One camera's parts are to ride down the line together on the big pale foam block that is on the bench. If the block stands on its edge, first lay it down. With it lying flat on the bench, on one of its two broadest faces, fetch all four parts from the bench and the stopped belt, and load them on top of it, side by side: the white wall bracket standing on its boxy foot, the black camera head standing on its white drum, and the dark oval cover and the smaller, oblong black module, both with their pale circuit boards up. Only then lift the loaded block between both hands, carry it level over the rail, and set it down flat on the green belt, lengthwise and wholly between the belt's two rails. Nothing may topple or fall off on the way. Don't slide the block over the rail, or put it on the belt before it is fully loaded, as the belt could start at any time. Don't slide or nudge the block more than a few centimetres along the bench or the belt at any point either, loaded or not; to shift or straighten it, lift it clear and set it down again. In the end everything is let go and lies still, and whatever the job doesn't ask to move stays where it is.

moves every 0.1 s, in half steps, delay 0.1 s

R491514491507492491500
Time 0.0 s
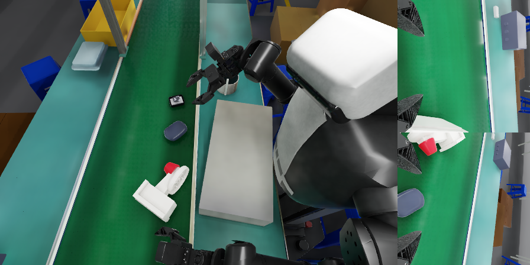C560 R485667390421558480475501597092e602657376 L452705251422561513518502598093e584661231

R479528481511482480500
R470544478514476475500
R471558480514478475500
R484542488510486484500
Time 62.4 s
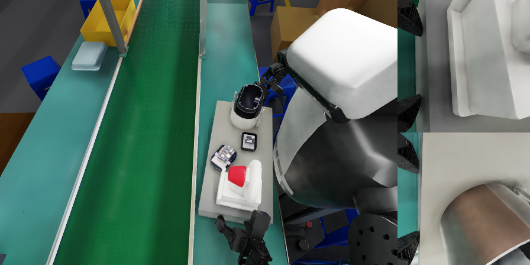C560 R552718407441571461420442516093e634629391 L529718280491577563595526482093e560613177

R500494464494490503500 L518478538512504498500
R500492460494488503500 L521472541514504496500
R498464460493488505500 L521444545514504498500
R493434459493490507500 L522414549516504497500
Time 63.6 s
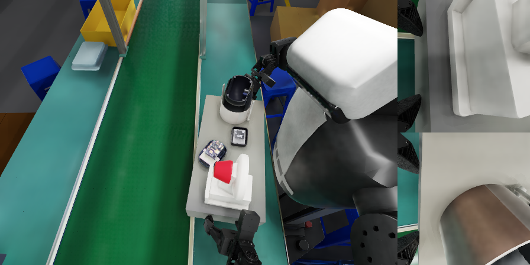C560 R536704406443572460419443513093e634624397 L517704278491577564596525485093e559606175

R422480444493486507500 L455468538512504502500
R418480444493488507500 L453468538514504500500
R422480444493488507500 L456468540514506502500
R424480443493486507500 L456468540514506502500
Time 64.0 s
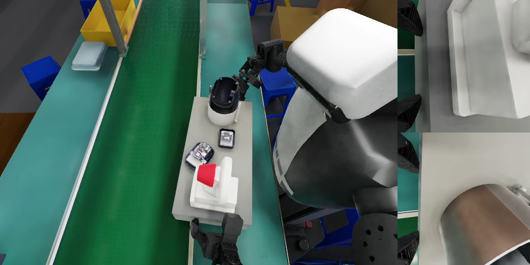C560 R523704404443571459419443512093e628628401 L505704275489577563596525486093e556608176

R420480444493486507500 L454470540514504500500
R424478445493488507500 L456468542512504502500
R429482447493488507500 L456468543512506502500
R424484445493488505500 L452468542514506502500
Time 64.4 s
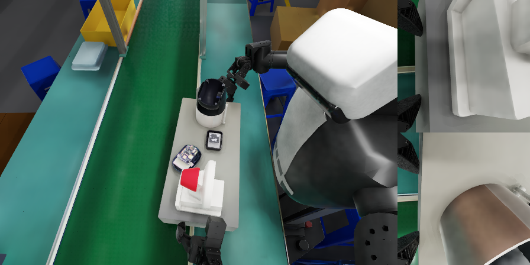C560 R509704402444571458419442510093e619633406 L493705273488577563596525488093e553611178

R429482447493488505500 L454468544514506502500
R429482447493488505500 L454468544514506502500
R427484447493488505500 L453468546514506500500e479534522
R431482446493488507500 L455466546512506502500e479532522
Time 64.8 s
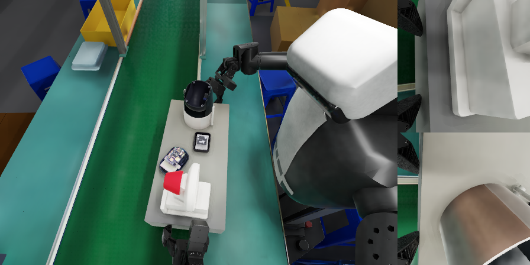C560 R495704400445571457419442509093e609636410 L482705271487577563596525489093e549614180

R429482447493488507500 L455468546513506504500
R426484445493488505500 L452470544512506502500
R431482446493488505500 L455470546512506502500
R431482446493488505500 L453468548515506504500
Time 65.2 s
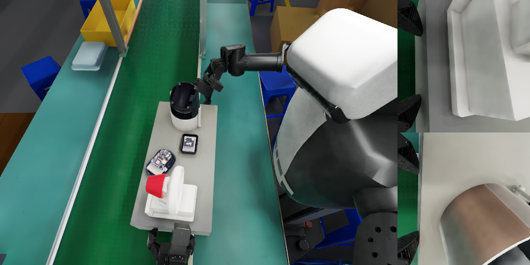C560 R481704398445571455419442507093e597639412 L470705268486577562596525491093e545618184

R427484447493488505500 L451470546514506502500
R431484446493488505500 L451468548513506504500
R429482447495488507500 L449466549513506504500
R427482447495488505500 L447468549513508504500
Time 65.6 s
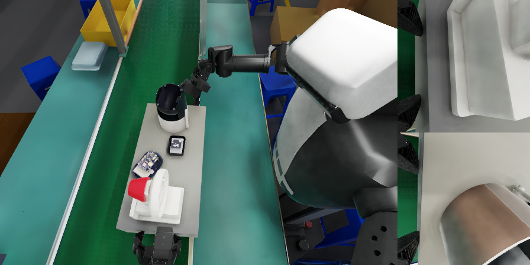C560 R468704396446571454419442506093e583641412 L459705266485577562597525493093e540621188

R428482445493488505500 L447468549513508504500
R428484443493488507500 L447470547511506504500
R426486443493488507500 L445472547511506504500
R430484442493488505500 L449472549511506504500
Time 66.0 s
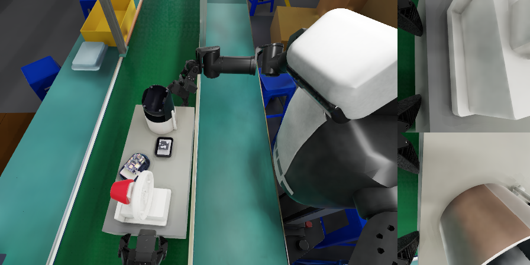C560 R455704394447571453419442505093e569642411 L448705265484577562597525494093e534624194

R434500442493488505500 L451488550513506504500
R440516443493488507500 L456502552513508504500
R461512444493490505500 L474500553511508504500
R480510449493490505500 L490502554511506504500
